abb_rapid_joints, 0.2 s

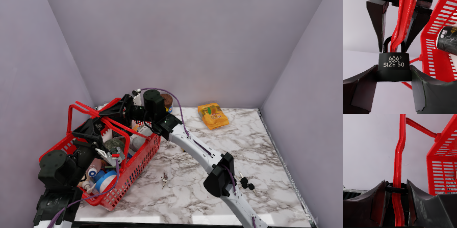R joints 48 145 152 -4 -36 89, 344 277 370, 9 99 4, 4 4 -100, 41. L joints 3 36 41 -3 19 82, 291 298 366, 96 -28 4, 0 -13 -99, 57. Camera -79 30 826, 70 1 -72, 2 -100 1
T_ROB_R: MoveAbsJ [48.4,144.9,151.8,-4.1,-36.3,88.5], vmax, fine, tool0;
T_ROB_R: g_MoveTo 41.0;
T_ROB_L: MoveAbsJ [2.6,35.6,41.3,-2.8,18.8,81.5], vmax, fine, tool0;
T_ROB_L: g_MoveTo 56.8;

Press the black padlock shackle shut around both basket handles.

T_ROB_R: MoveAbsJ [48.2,144.4,150.6,-4.1,-35.5,89.0], vmax, fine, tool0;
T_ROB_R: g_MoveTo 30.1;
T_ROB_L: MoveAbsJ [2.7,35.6,41.3,-2.9,17.3,81.6], vmax, fine, tool0;
T_ROB_L: g_MoveTo 40.0;
